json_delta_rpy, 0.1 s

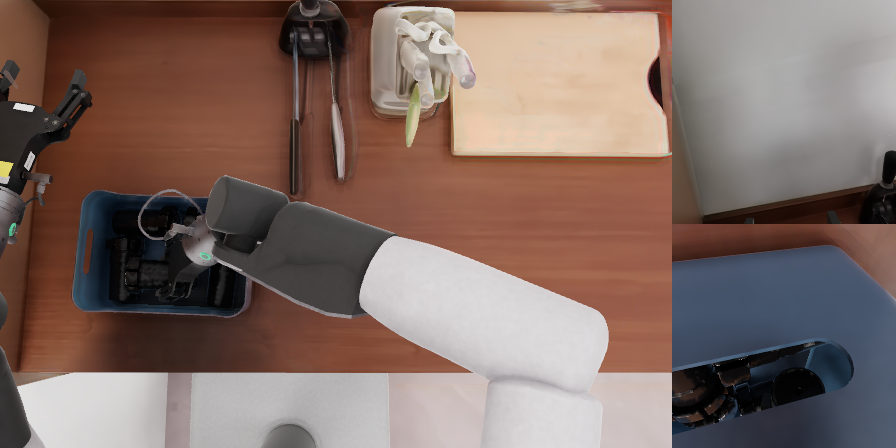R 370 131 69, -21 60 -77, -96 1 27, 42. L 571 207 288, 96 -16 -23, -17 -99 0, 70. Camera 320 -111 849, 16 0 -99, 0 -100 0

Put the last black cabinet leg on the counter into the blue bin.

{"right": {"position": {"x": 0.0, "y": -0.5, "z": -8.4}, "grip": 0.00}}
